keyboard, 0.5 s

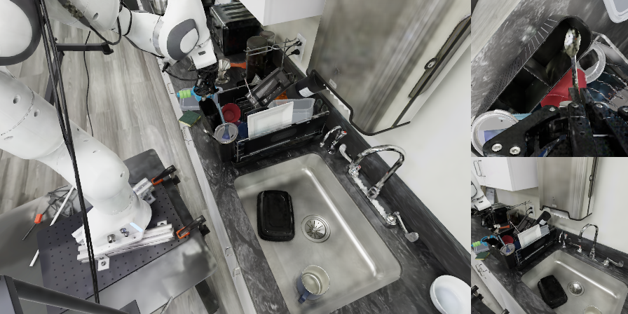R -87 587 751, 14 98 13, 43 -17 89, 6. Camera 841, 0 80 60, 100 0 0

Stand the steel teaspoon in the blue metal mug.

> d25 r40 s52 k1 q11 l2 x6
